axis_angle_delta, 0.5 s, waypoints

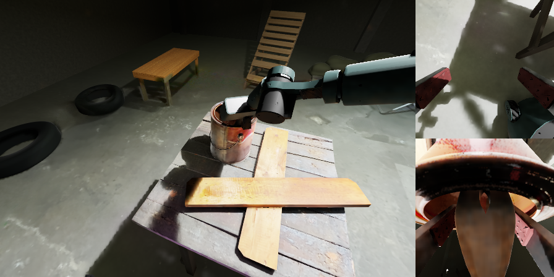R 853 -107 187, 60 14 -79, -22 98 1, 56. L 467 410 -307, 44 1 -90, -2 -100 -2, 86. Base. Camera 347 -2 553, 74 -1 -67, 0 -100 0

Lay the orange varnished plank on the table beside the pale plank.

right position: -5.0 -2.3 12.4; rotation: 0.06 -0.97 0.23 0.3; gripper: 8.6
left position: 0.0 0.0 0.0
